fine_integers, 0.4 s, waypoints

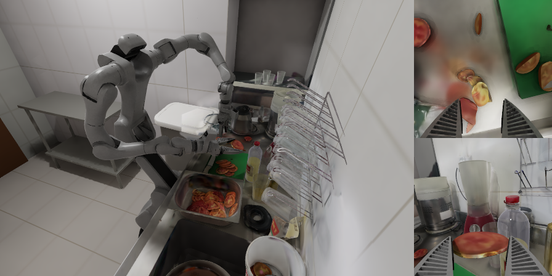R 499 99 210, 77 60 -21, 60 -80 -10, 89. L 350 373 93, 0 0 -100, -22 -98 0, 68. Camera 656 -802 878, -28 77 -56, 94 34 0
49901,9948,21007,-20464,-5934,-16065,8929,35031,37306,9257,-31184,3418,52,6800

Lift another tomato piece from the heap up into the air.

50578,8402,21075,-20600,-5719,-16205,8458,34699,37495,7953,-31229,3003,48,6896
